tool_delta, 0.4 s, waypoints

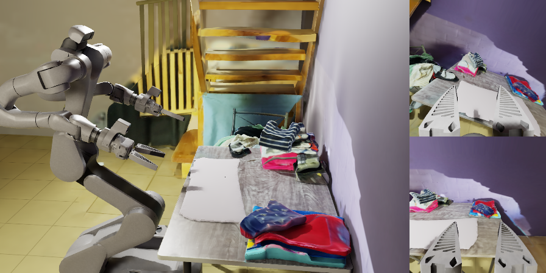R -174 642 1489, 92 36 -13, -12 -3 -99, 119. L -111 641 2007, 93 36 -11, 1 -33 -95, 119. Base. Camera 892, 0 34 94, 100 0 0

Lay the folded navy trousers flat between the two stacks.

R500500500 L500500500500500500499 B520499500
